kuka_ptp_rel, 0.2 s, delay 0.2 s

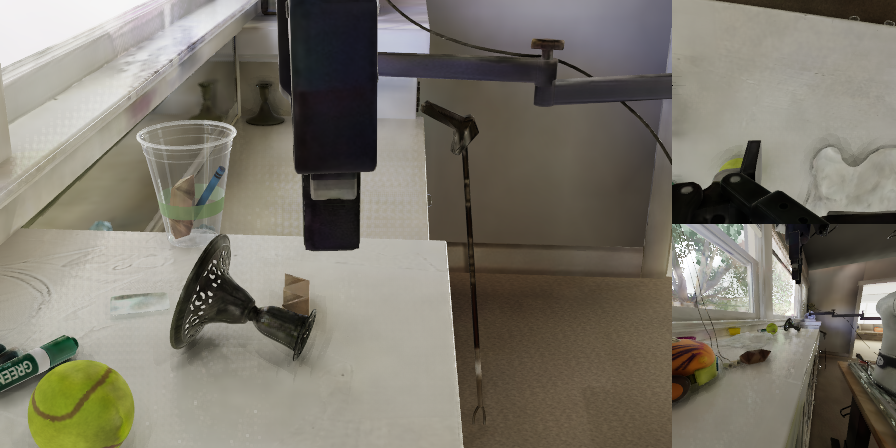R joints 3 -28 12 -126 -4 96 12, 391 89 218, 1 -18 -98, -7 98 -18, 88. Camera 386 457 344, 0 -93 -36, -100 0 0

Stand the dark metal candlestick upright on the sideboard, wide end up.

PTP_REL {A1 -0.41, A2 0.83, A3 0.18, A4 0.92, A5 -1.22, A6 -0.01, A7 0.50}
